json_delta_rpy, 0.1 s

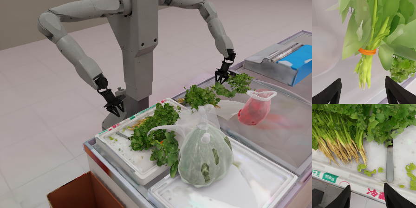R 432 -491 123, 47 25 -84, 30 -95 -12, 46. L 538 337 52, 8 -57 -82, -15 -82 56, 57. Base. Camera 1535 -1223 1082, -61 56 -56, 68 74 0

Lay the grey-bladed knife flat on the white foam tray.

{"right": {"position": {"x": 0.7, "y": -4.0, "z": -13.4}, "rotation": {"roll": -0.8, "pitch": 0.3, "yaw": -0.5}}, "left": {"position": {"x": -4.0, "y": 5.2, "z": 9.5}, "rotation": {"roll": 0.0, "pitch": -0.1, "yaw": 0.1}}}
